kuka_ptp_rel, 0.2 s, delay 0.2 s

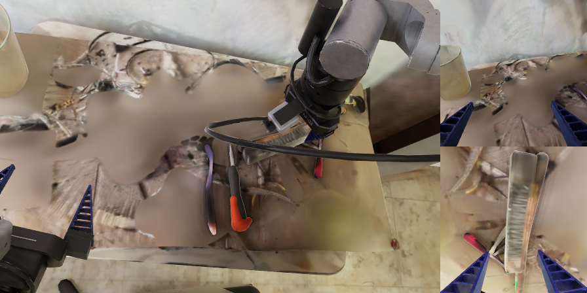R joints -93 -40 96 -78 -99 74 -150, 378 -144 82, -18 -9 -98, 87 44 -20, 63. L joints 66 47 11 -136 9 -16 62, 241 314 203, 92 -27 -28, -29 -96 -2, 103. Camera 137 198 694, 30 -25 -92, -7 -97 24

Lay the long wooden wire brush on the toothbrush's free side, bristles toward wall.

R: PTP_REL {A1 1.59, A2 0.65, A3 -1.85, A4 2.57, A5 0.83, A6 1.51, A7 0.03}
R: GRIP(64.9)
